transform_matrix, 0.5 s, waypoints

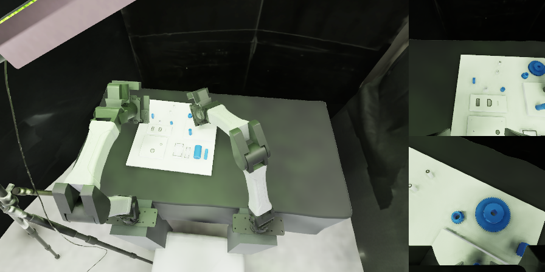R 442 4 41, 54 24 -81, 41 -91 0, 36. L 336 244 206, 72 -2 -69, -2 -100 1, 74. Camera -170 -43 932, 52 3 -86, 6 -100 1
right matrix: 0.735 0.411 0.540 0.442 0.331 -0.912 0.243 0.004 0.592 0.000 -0.806 0.041; gripper: 0.036
left matrix: 0.693 -0.021 0.720 0.336 -0.009 -1.000 -0.021 0.244 0.720 0.008 -0.693 0.206; gripper: 0.074

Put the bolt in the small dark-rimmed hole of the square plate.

right matrix: 0.737 0.410 0.538 0.441 0.332 -0.912 0.240 0.003 0.589 0.001 -0.808 0.039; gripper: 0.000
left matrix: 0.730 -0.017 0.683 0.328 -0.010 -1.000 -0.015 0.264 0.683 0.004 -0.730 0.212
